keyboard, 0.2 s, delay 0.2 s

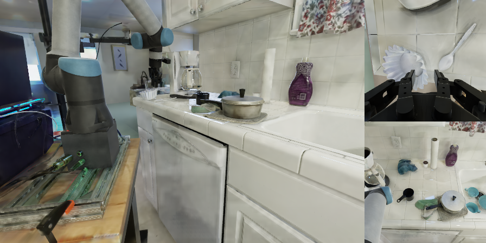R -175 77 1137, -13 96 24, 55 27 -79, 36. Camera 184, -1 28 96, 100 2 0

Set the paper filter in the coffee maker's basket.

-
